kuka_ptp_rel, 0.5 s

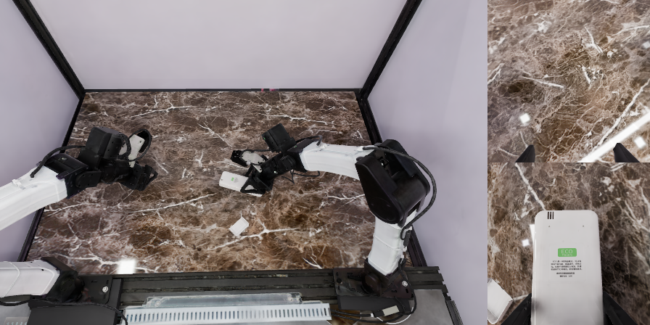R joints 40 113 68 -20 -34 -26, 293 -68 55, -3 67 -74, 93 -25 -27, 55. L joints -30 76 50 -29 2 -1, 295 224 134, 47 -33 -82, -50 -86 6, 66. Camera -114 -30 838, 52 -3 -85, -3 -100 2

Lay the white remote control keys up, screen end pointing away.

R: PTP_REL {A1 1.02, A2 0.08, A3 -7.03, A4 22.09, A5 -5.09, A6 27.88}
R: GRIP(37.5)
L: PTP_REL {A1 6.09, A2 7.20, A3 4.12, A4 1.40, A5 20.78, A6 -5.04}
L: GRIP(91.3)
